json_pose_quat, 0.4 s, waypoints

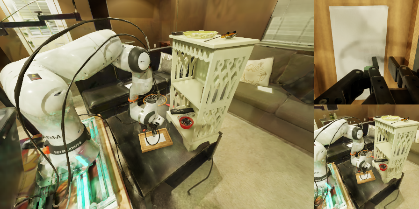R 439 178 33, 0 0 -100, 25 97 0, 19. Camera 138 -424 824, 40 71 -58, 86 -51 -3
{"arm": {"position": [0.439, 0.178, 0.033], "rotation": [0.002, 0.125, 0.992, -0.001], "gripper": 0.019}}

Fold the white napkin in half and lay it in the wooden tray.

{"arm": {"position": [0.438, 0.177, 0.056], "rotation": [0.001, 0.124, 0.992, -0.001], "gripper": 0.036}}
